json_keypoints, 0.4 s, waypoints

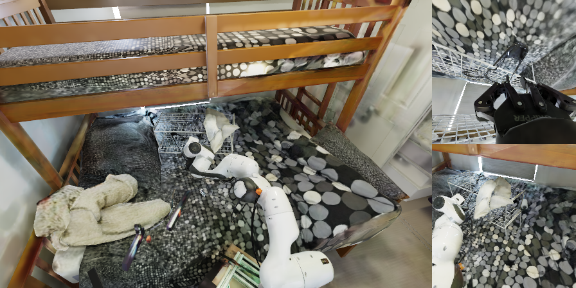R 866 -349 208, 62 -33 -71, 40 91 -7, 36. Camera 73 351 1192, 45 -60 -66, -81 -59 -2
{"arm": {"points": [792.0, -309.5, 293.4, 854.9, -374.6, 209.7, 877.5, -323.6, 205.7]}}

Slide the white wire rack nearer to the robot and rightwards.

{"arm": {"points": [748.9, -288.0, 284.6, 806.2, -381.8, 228.9, 818.8, -338.2, 196.4]}}
